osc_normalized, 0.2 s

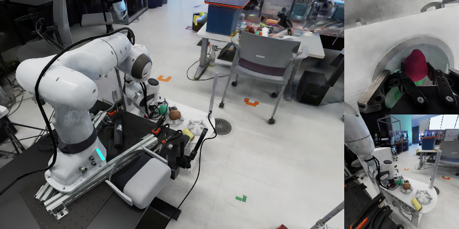R 596 176 -14, 9 27 -96, 15 95 28, 46. Camera -253 -527 984, 63 38 -67, 51 -86 0

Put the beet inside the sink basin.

[-0.003, -0.001, -0.002, -0.004, 0.000, 0.002, 0.85]
